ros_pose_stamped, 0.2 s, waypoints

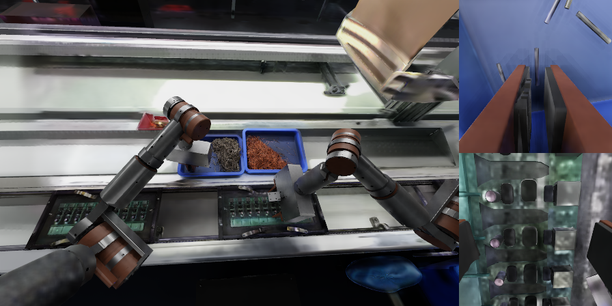R 362 -59 17, 1 21 -98, 100 0 1, 72. L 502 225 23, 0 0 -100, -21 -98 0, 8. Camera 196 132 597, 53 -7 -84, -5 -100 5
right_pose: {position: {x: 0.3619, y: -0.0594, z: 0.0168}, orientation: {x: -0.702, y: -0.705, z: -0.079, w: 0.070}}
right_gripper: {position: 0.0720}
left_pose: {position: {x: 0.5016, y: 0.2251, z: 0.0228}, orientation: {x: 0.994, y: -0.107, z: 0.001, w: 0.001}}
left_gripper: {position: 0.0081}

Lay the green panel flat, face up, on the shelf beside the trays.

right_pose: {position: {x: 0.3622, y: -0.0585, z: 0.0148}, orientation: {x: -0.703, y: -0.704, z: -0.074, w: 0.067}}
left_gripper: {position: 0.0073}
